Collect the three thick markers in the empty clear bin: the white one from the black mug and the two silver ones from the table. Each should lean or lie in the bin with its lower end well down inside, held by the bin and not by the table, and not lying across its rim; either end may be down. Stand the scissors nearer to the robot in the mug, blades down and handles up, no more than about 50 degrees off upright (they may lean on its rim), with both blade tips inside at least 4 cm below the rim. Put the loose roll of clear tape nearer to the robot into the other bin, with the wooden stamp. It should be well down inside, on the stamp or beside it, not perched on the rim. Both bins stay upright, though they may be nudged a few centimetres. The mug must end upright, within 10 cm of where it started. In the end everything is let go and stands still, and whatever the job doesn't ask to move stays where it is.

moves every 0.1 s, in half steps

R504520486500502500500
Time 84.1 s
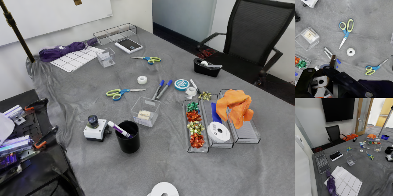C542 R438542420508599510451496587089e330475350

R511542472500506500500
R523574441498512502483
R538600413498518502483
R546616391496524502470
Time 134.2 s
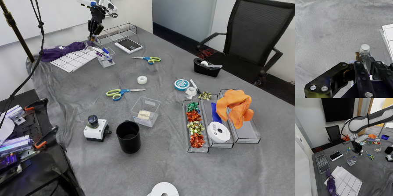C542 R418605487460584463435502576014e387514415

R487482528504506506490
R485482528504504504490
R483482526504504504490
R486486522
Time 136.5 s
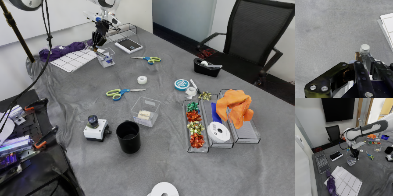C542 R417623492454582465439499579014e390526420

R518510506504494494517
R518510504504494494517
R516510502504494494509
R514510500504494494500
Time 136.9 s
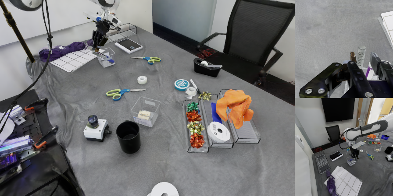C542 R418623493456583465437499578031e390527420

R510508500
R504506498
R500504496
R498502496
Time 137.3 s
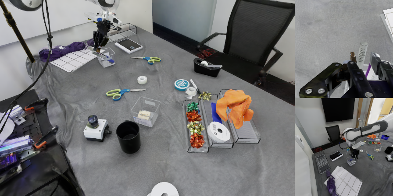C542 R419624493458584466436499577031e390527420

R496500496
R496500496
R496498496
R498496496
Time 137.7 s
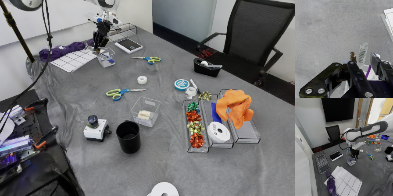C542 R419624493458584465436499577031e390527420

R498496496
R498494498
R500494498
R500494498
R500494498
hold
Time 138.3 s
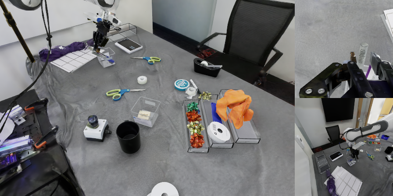C542 R419624493458584465436500577031e390526420

hold
hold
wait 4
R514478492
R526456485502502498500
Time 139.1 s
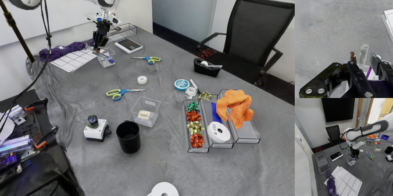C542 R420623492458584466436500577031e390525419

R571454458508506492515
R608460432512508484515
R636488411519510476529
R644514399523512472520
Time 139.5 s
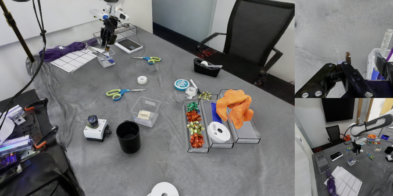C542 R437619485465590474440500580049e392518412

R640536395523514468530
R632548397523514464523
R628554401523514462517
R624556405523512462508
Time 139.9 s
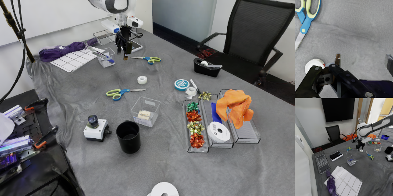C542 R462627470481598489448499585077e395510402

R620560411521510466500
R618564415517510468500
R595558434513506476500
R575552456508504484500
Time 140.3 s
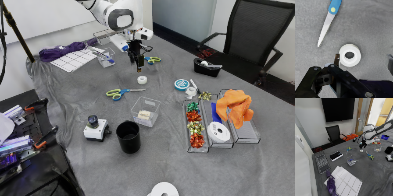C542 R480635455496600498453500588078e398508397

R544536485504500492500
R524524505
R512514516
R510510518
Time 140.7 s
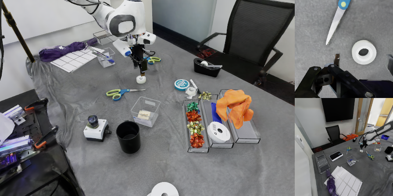C542 R483638452498600500454500589078e400509396

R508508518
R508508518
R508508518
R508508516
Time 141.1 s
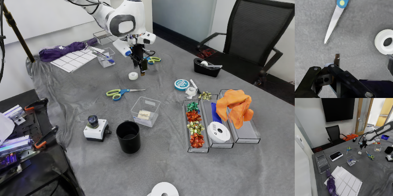C542 R483638453499600500453500588078e400510396

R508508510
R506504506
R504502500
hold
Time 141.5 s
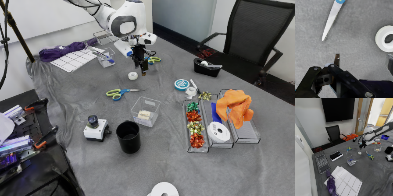C542 R484639455499600500453500588078e401511397

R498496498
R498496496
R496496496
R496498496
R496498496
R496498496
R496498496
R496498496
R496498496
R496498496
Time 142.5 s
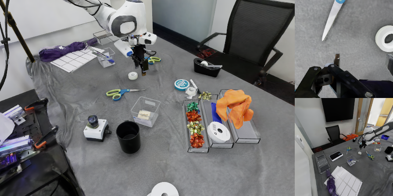C542 R484639455499600500453500588078e401512397

R498496498
R498496498
R498496498
R482496514
R465496529
R443500551
R425504564
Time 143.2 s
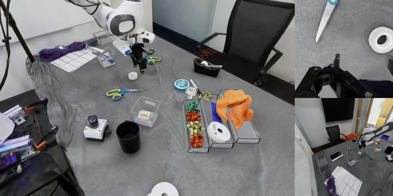C542 R481639459498600500452500588078e400511398

R427530558
R439554547
R463564525
R488570512504504494500
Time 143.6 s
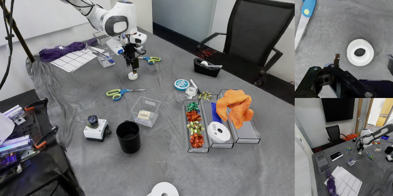C542 R471644465497600498452500588078e398512402

R502566506504504494500
R508558504504504494500
R508542506504502494500
R510526508504502494500
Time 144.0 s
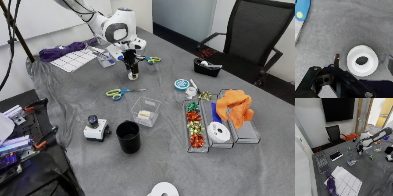C542 R470651465497600498453500588078e399515403

R512516510504502494500
R512512510504502494500
R512512510504502494500
R512512510504502494500
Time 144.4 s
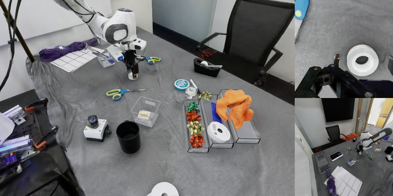C542 R471651465498600499453500588078e399516404

R508512508
R504510504
R502506502
hold
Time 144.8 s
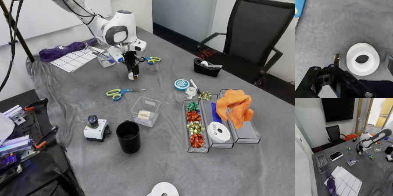C542 R471653466499600500453500588078e400517404

hold
hold
hold
R500498500500500500460
R500498500500500500460
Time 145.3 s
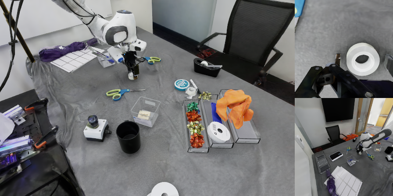C542 R471653466499600500453499588071e400517404

R500498500500500500460
R500498500500500500460
R500498500500500500460
R500498500500500500460
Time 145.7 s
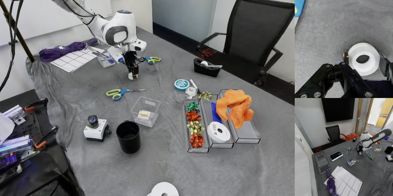C542 R472653466500600500453500588052e400517404

R500498500500500500460
R500498500500500500460
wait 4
R500470496
R502440490
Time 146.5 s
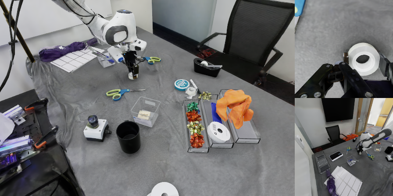C542 R472652466500600501453499589052e399516403

R507398460
R508366428498502504490
R509368378498504506490
R510380342498504508490
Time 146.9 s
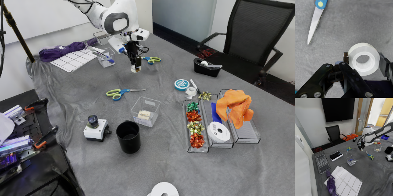C542 R479635459503600500456501590052e396507398

R508414316498504508490
R504444308500504510490
R502468310502504510490
R502482316502504508490
